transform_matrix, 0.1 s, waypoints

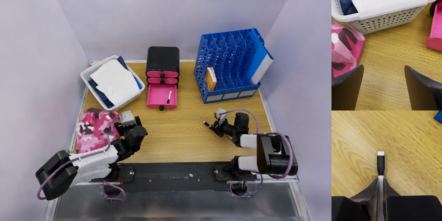R 251 -221 19, 60 63 -50, 73 -68 2, 8. L 248 230 103, 93 27 -24, 29 -96 4, 68. Camera -170 42 962, 49 0 -87, -1 -100 0
right matrix: 0.332 0.732 0.595 0.251 0.380 -0.682 0.625 -0.221 0.863 0.019 -0.504 0.019; gripper: 0.008
left matrix: 0.218 0.289 0.932 0.248 0.106 -0.956 0.272 0.230 0.970 0.040 -0.240 0.103; gripper: 0.068

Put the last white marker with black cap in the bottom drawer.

right matrix: 0.373 0.722 0.582 0.234 0.381 -0.692 0.614 -0.223 0.846 -0.008 -0.533 0.021; gripper: 0.000
left matrix: 0.224 0.285 0.932 0.248 0.096 -0.958 0.270 0.229 0.970 0.029 -0.242 0.103
